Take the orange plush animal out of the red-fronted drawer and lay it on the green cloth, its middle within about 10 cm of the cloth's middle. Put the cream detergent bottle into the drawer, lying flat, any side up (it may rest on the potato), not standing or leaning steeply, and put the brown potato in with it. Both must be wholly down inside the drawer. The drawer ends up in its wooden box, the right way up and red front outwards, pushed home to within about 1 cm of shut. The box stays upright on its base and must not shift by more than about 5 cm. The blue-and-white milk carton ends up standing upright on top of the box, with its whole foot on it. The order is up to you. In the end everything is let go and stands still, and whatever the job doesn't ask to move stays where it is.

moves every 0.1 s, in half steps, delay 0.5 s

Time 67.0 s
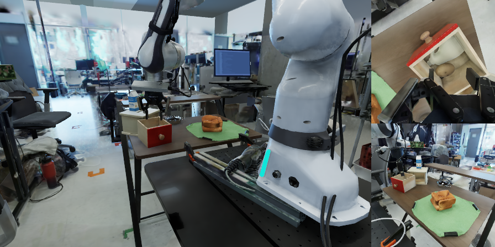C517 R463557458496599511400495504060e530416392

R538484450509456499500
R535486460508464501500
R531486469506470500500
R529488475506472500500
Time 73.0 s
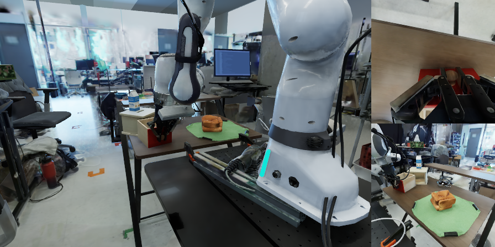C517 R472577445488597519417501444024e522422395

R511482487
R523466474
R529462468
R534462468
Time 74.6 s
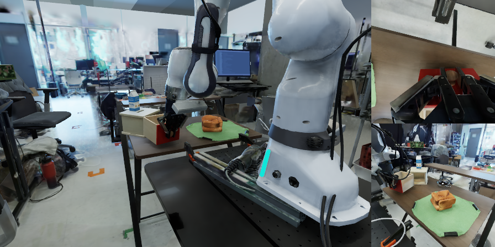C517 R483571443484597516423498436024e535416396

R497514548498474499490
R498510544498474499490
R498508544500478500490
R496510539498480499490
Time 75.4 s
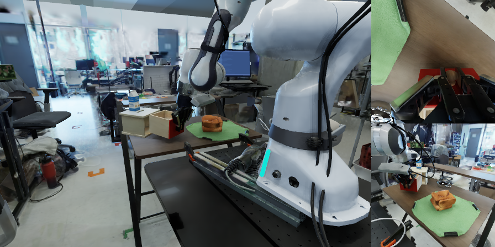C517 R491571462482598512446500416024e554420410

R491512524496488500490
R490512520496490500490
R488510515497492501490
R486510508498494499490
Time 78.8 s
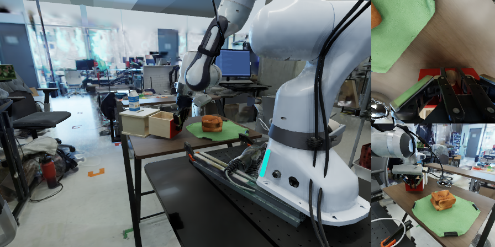C517 R489573471482598510459501409024e557426417

R478516507494506493490
R476512506493506495490
R475510503493506497490
R476504501496504500490
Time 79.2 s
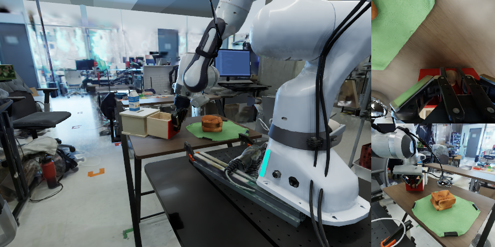C517 R487575472482598510459502409024e555427418

R478498502
R475498503
R470498506497500501490
R467498507
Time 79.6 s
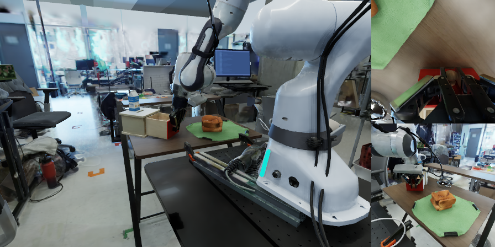C517 R486575473486599509458502409024e554428418

R469500508
R474502505
R477504504
R481506504
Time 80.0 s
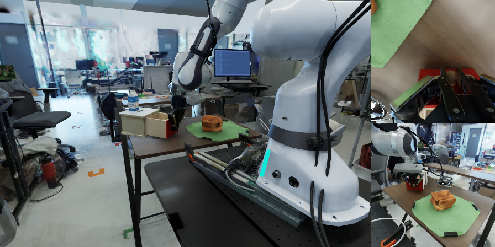C517 R485574473486599508458502409024e553428418

R482506502
R482506502
R485506501
R491506501
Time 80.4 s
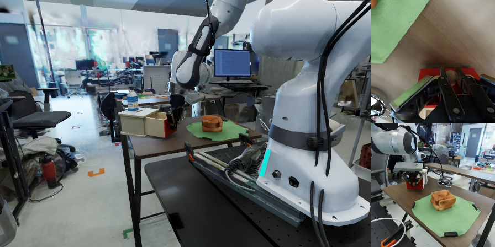C517 R483573474487599508458502409024e553428418

R497506501
R501504498
hold
R503500497
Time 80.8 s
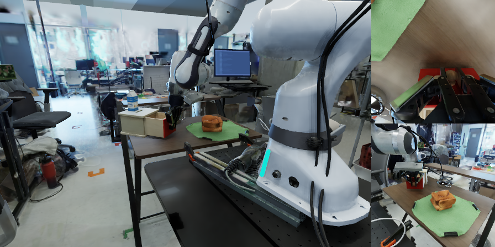C517 R482573474486599508458501409024e553429418

R505500498
R505500498
R505500498
R505500498
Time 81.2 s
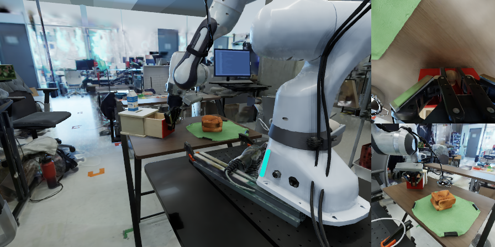C517 R480574474486599507458501409024e553430419

R503500497
R503500497
R503500497
R503500497
R503500497
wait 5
R489502506496496499490
R475504514496494499490
R464504522496492499490
R451506533497490501490
R441506537497492501490
R434506539499492504490
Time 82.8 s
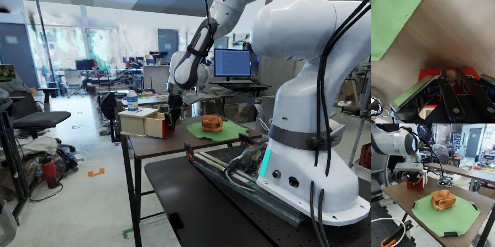C517 R481574474486599507457500410024e553430419

R429502539501494509519
R427496540501494513519
R431492540510494523519
R434490543518496532511
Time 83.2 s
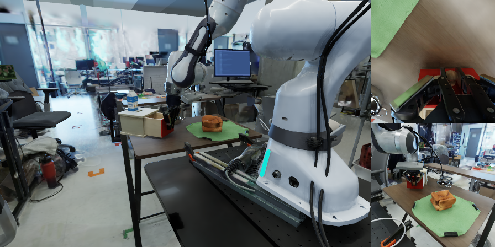C517 R479574475487599505459500409024e553431420

R430496542520496542500
R433504541523496545500
R430512542521496540500
R427518545518494531500
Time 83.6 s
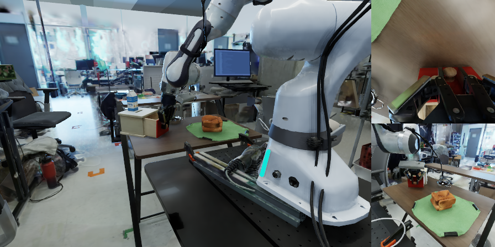C517 R472573478484599505460498409035e552434423

R435516541514494518500
R442512540511494511500
R452508537509496505500
R461506534509496504500
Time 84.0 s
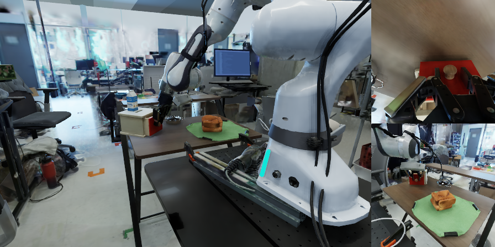C517 R462571483466593513459498409042e552437425

R474504529508496501500
R483502521506496500500
R488504519504496500500
R488504519504498500500
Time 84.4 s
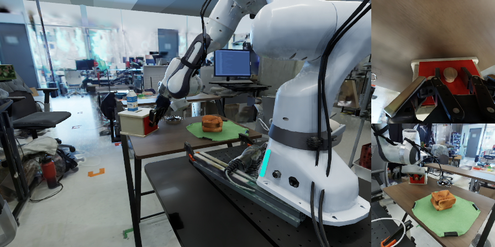C517 R456573485458589516460497409042e550442428

R517474500505496498500
R546444481503496497500
R557414481
R563392486505496498500
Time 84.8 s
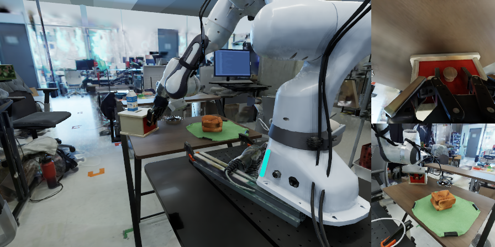C517 R454572486457589517460498408042e550443428

R572380485506496496500
R577376478504496495500
R561412476504496495500
R544448480502496494500
R525480486502496494500
R507492492501496496500
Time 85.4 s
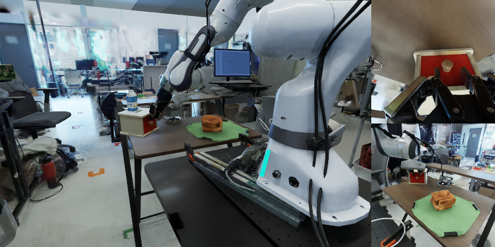C517 R458562485455588517460497409042e557436425

R501494498
R500492504
R502492507
R500492504
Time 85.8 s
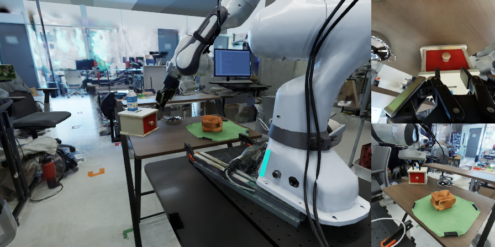C517 R466549483456588518459498409042e566427418

R499494502
hold
hold
hold
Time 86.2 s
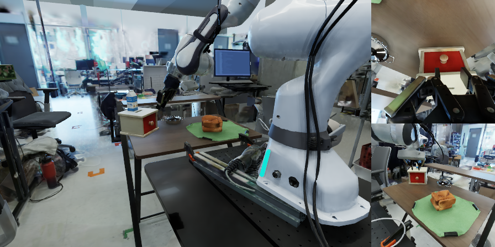C517 R467549482456588517461498408042e567426417

hold
R501504503
R501504503
R501504503
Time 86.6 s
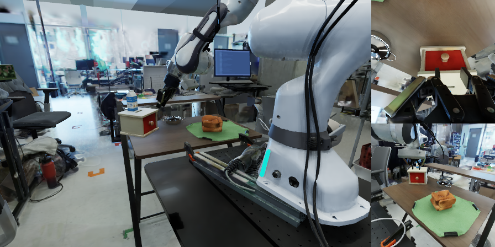C517 R467548482457588518461499408042e566426416

R501504503
R501504503
hold
hold
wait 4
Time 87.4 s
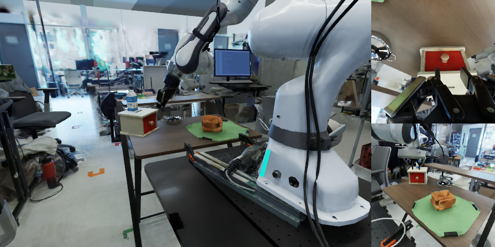C517 R467549482457589518461499408042e566425416

hold
hold
hold
hold
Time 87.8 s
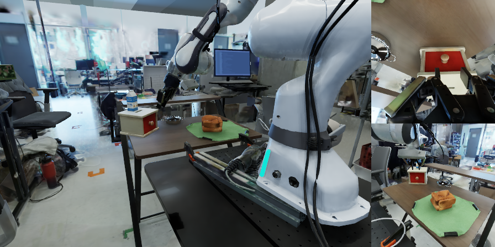C517 R467549482457589517461499408042e566425416

hold
hold
hold
hold
